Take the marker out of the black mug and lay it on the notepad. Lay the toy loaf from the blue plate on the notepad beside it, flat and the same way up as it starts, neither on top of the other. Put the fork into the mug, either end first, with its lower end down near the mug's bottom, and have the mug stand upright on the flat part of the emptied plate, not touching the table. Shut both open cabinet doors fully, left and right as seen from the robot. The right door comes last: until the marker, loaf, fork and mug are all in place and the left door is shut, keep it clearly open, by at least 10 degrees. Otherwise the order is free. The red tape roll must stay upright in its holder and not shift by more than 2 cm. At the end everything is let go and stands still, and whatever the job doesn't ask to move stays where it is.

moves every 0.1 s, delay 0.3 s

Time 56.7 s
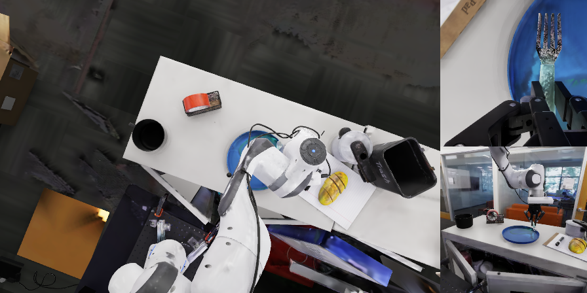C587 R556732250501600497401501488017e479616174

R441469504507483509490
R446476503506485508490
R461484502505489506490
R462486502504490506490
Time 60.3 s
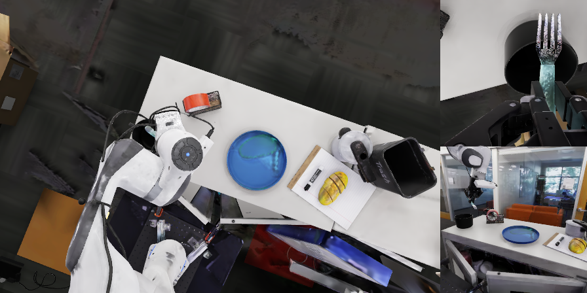C587 R447703267461591516444491418017e438601149

R464515512507490505490
R461524513507488506490
R470520513505490506490
R478527513505491506490
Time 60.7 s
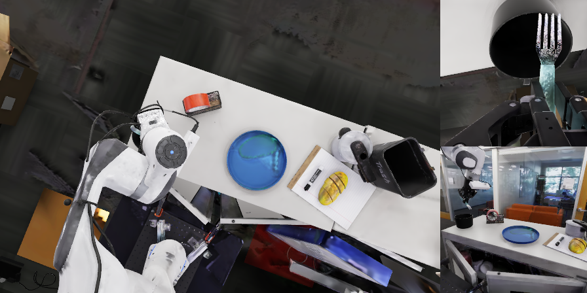C587 R436704269458589517451494413017e438601149

R485532514506491506490
R487540513506490506490
R489532512505492505490
R489532512504493505490
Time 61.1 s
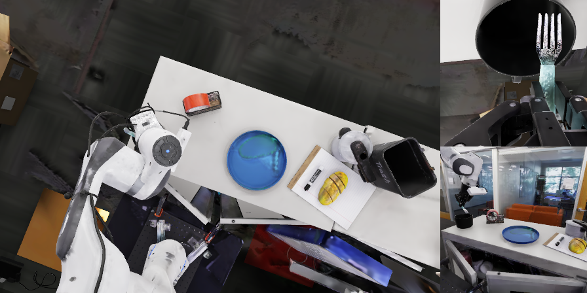C587 R429712269454587517459496409017e439601153

R490529513504494505490
R491528513504495505490
R491525513504496504490
R491521513503497504490
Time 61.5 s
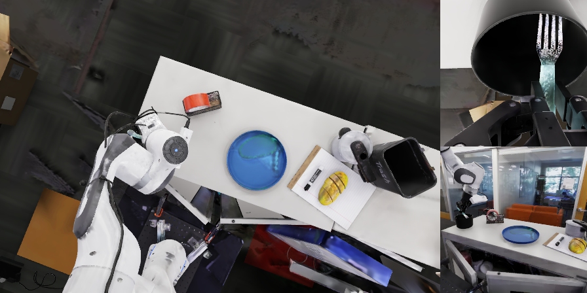C587 R428724269450585516466498406017e443602161

R491512512503497503490
R491508512503498503490
R491506513503499503490
R491505513503499503490
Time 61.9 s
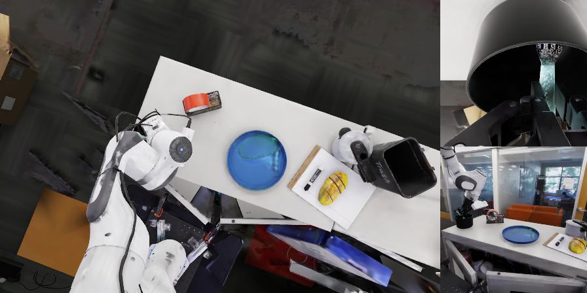C587 R428732269449585515469498405017e447604167

R491506513503499503490
R491507512502499503490
R491507512502499503490
R491506512502500503490
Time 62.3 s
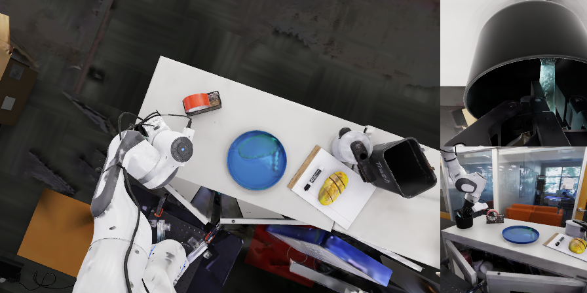C587 R428735269449585515470499405017e448605169

R491503513503500503490
R491500513503500503490
R492498512502499503490
R492497512502499503490
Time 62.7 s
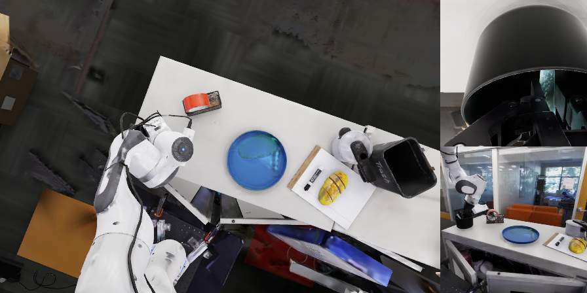C587 R428738269449585515470498405017e449605171

R492497512502499503490
R492497512502499503490
R492497512502499503490
R494497510
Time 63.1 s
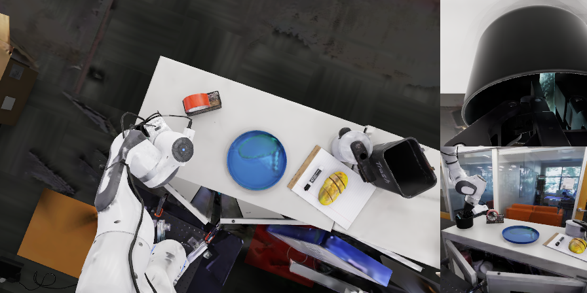C587 R428738269449584515470499405017e449606171

R497498507
R500499504
hold
hold
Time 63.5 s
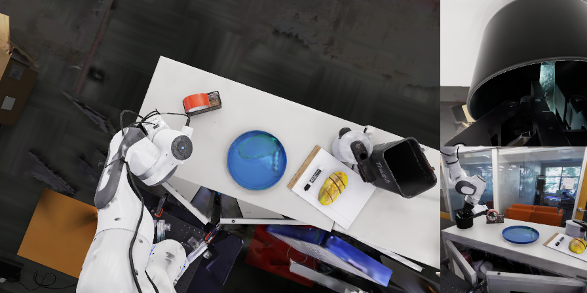C587 R426738271447583516471500404017e449606172

R501499498
R500499498
R500499498
R500499498
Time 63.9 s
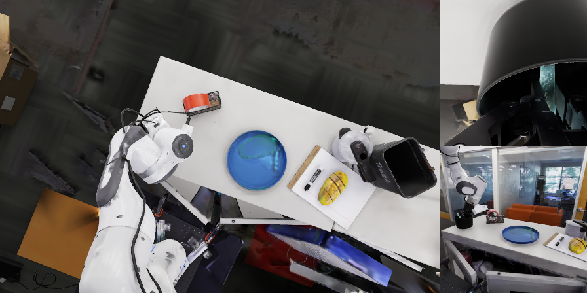C587 R426738273446583516471500404017e450607173

R500499498
R500499498
R500499498
R500499498
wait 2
R500499499500500500514
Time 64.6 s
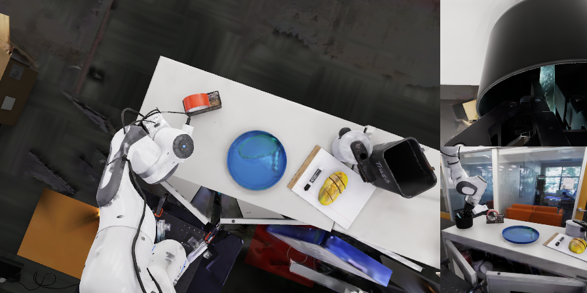C587 R426738272446583516471500404017e450607173

R500499499500500500514
R500499499500500499514
R500499499500500499505
hold
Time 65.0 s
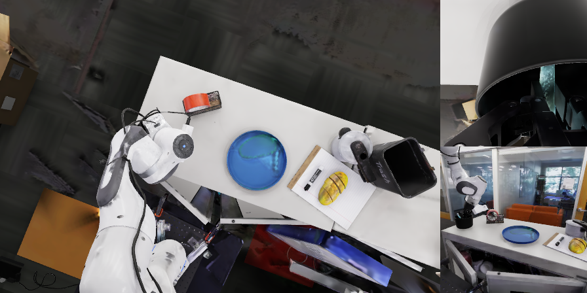C587 R426738272446583516471500404021e450607173

hold
hold
hold
R500501498
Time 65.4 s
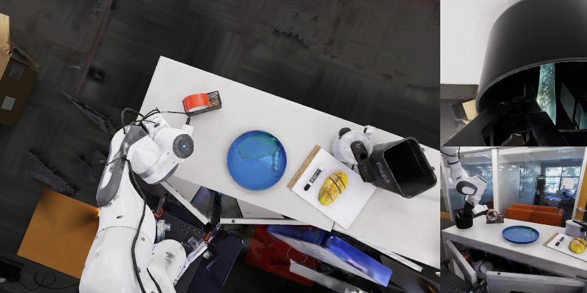C587 R426737272446583516471500404031e450606173

R501502498
R501502498
R506491497499501499500
R512480496499502497500
R511469495497505491500
R509462493494508485500
R501464487493510480500
R493468482492511478500
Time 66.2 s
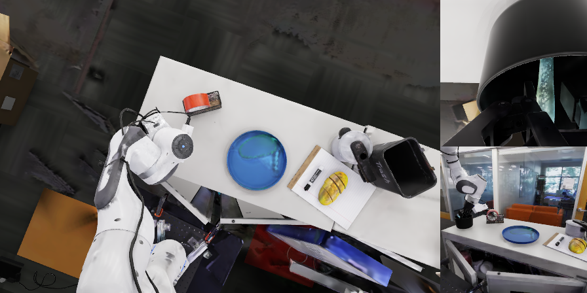C587 R427735272448584516470500404031e449606171

R486479473493512477500
R484489467493512477500
R486501467493513477500
R489508470494513477500
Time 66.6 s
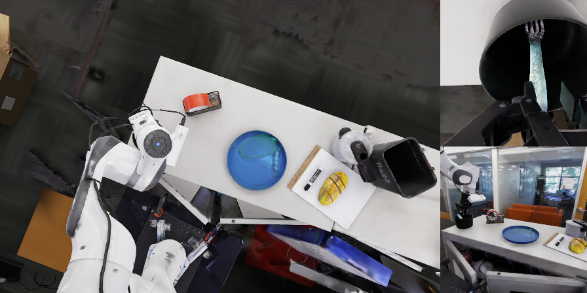C587 R428725270466593513463499407031e442602161

R493516481495511481500
R496519490497508486500
R499520498498507491500
R500515504499505496500
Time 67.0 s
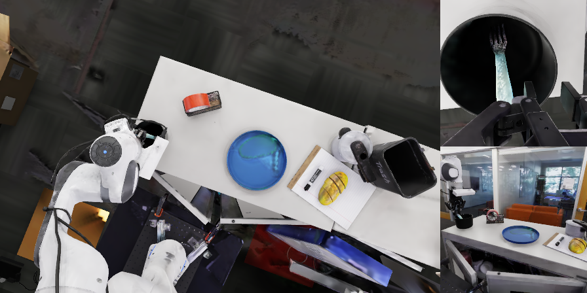C587 R423725260491599507453502412031e435601152

R499515508500503499500
R498514510
R497514510
R495514510
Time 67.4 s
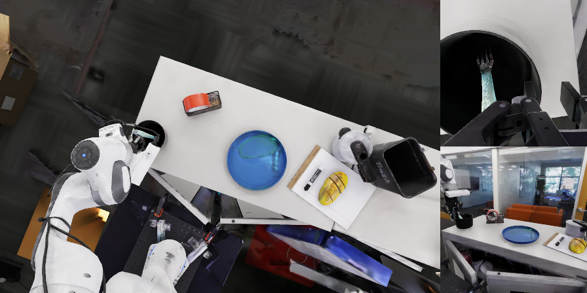C587 R423730255503600503448505415031e434601153

R495514509
R495514509
R495511509
R495508509
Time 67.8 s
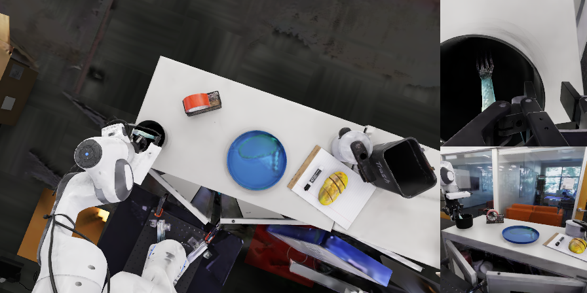C587 R423733256504600503448505415031e436602156

R495506509
R496504509
R496503509
R496503507
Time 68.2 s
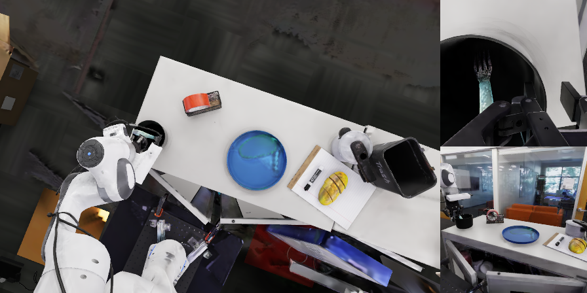C587 R423735256504600503448504415031e437602158

R497502505
R498501504
R498499503
R499498503
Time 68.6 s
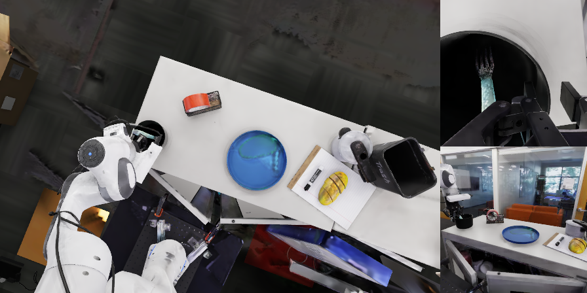C587 R423736257503600504447505415031e437602159

R499498502
hold
hold
hold
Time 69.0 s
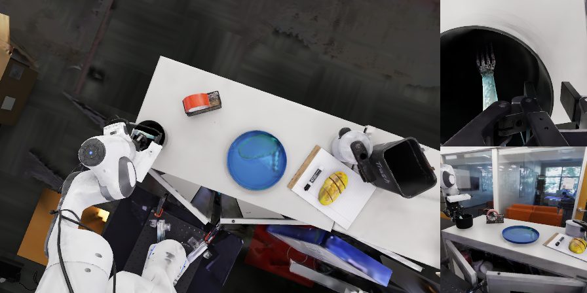C587 R422736258502600505447505415031e438602160

R501500498
R501500498
R501500498
R501500498
R501500498
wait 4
R500500500500500500469
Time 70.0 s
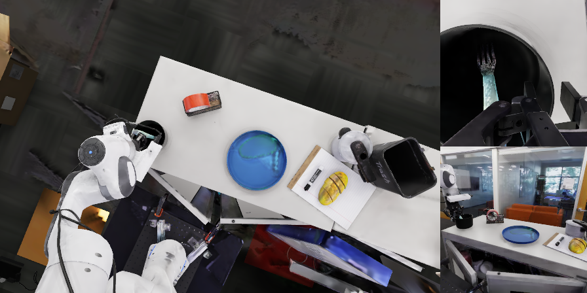C587 R422736258502600504447505415031e438602160

R500499500500500500469
R500499500500500500473
R500499500500500500483
R500499500500500500494
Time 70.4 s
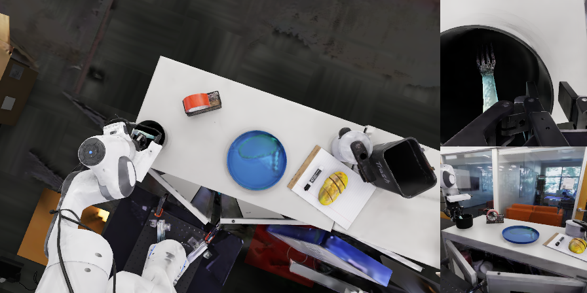C587 R422736258502600504447505415016e438602160

R500499500500500500495
R500499500500500500495
R500499500500500500495
hold
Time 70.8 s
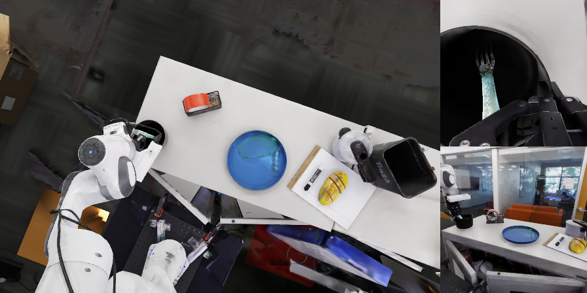C587 R422736258502600504447505415005e438602160

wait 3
R502489500500503500495
R504479499500505500495
R517474498500510500495
R530472496501513500495
R539475495502514500495
R545481492502513500495
R547487490501511500495
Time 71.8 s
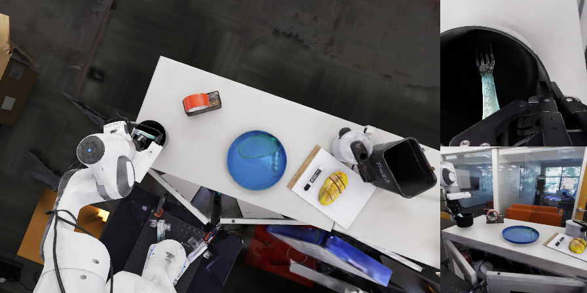C587 R424732258502600502442503418005e437602157

R548492487501509500495
R535495489501506500495
R535497489501505500495
R537497489501505500495
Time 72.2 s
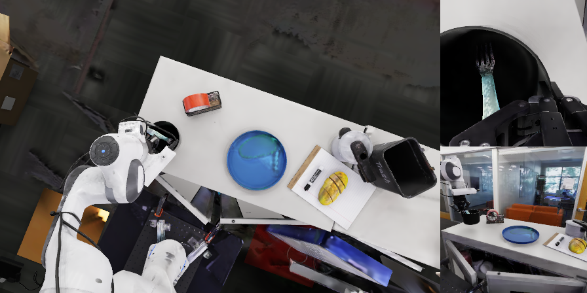C587 R437726257503600503432504427005e435601152

R543497488501505501495
R534497490501503501495
R536498490501503501495
R537498489501503500495
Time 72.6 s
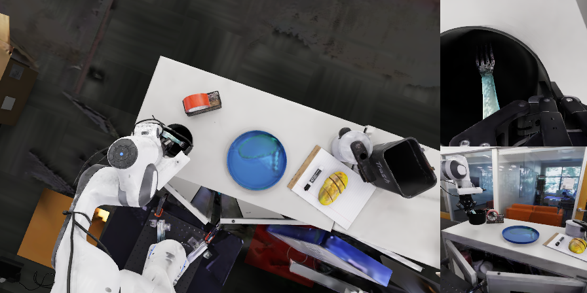C587 R449725255504600502427504432005e436601149

R542498488501504500495
R533499490
R536499490501503500495
R538500489501502500495
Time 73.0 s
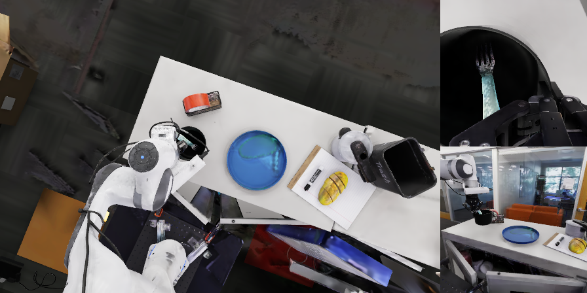C587 R460724253503600502423504436005e437601149

R545500489501503499495
R536500490
R537501491500501499495
R539501493500501499495
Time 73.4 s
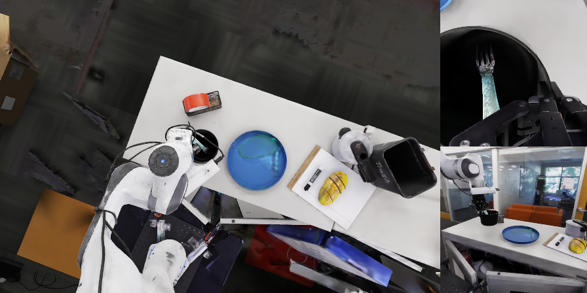C587 R471723250503600502420504440005e438601148

R545501493500502499495
R536501496
R538503497500501500495
R540504498500501500495
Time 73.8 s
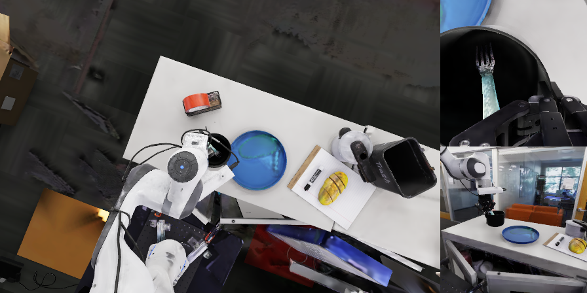C587 R482723247503600502418504443005e440600148

R546505498500502500495
R538505499
R540507500500502500495
R541508500500503500495
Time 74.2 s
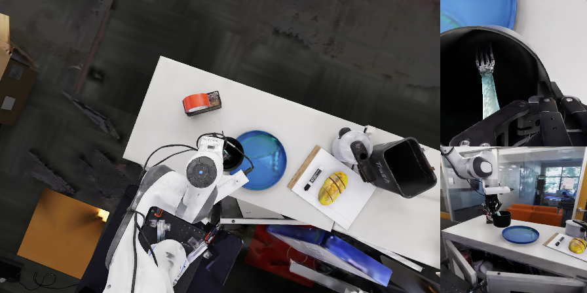C587 R493722244504600502416505446005e442601149

R547509499500504500495
R538509500
R536514501501503500495
R532517502501504500495
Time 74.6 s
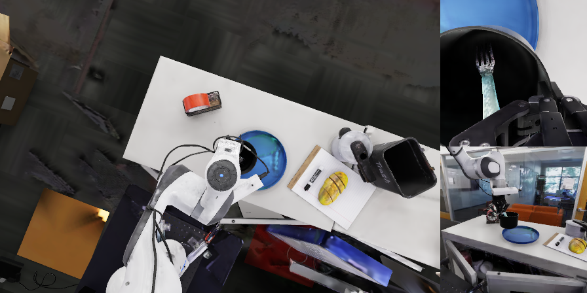C587 R505723242504600502413504450005e446601152

R530519503501505500495
R529518503501505499495
R526517504501505499495
R519513505501503498495
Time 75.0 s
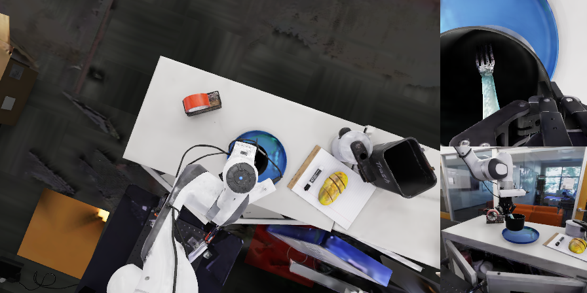C587 R514725240503600501411503455005e451601154

R513513506
R509514507501502498495
R507515506
R507516506
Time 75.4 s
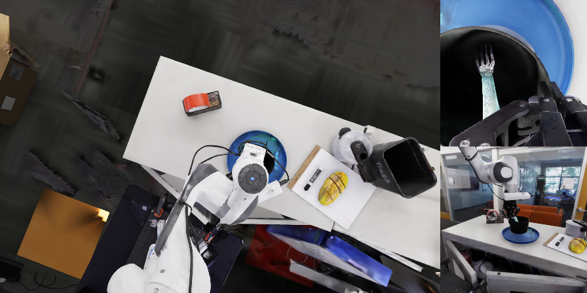C587 R520728239503600501409503459005e455602157

R507516506
R506516505
R506513505
R506510504
